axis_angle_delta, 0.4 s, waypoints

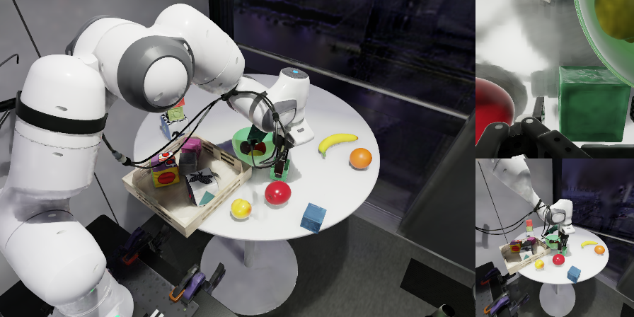R 622 -127 37, 0 0 -100, 94 33 0, 80. Camera -33 -419 773, 58 41 -70, 58 -81 0

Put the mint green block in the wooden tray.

position: 0.0 0.0 -0.1; rotation: -0.40 -0.91 -0.05 0.2; gripper: 7.6
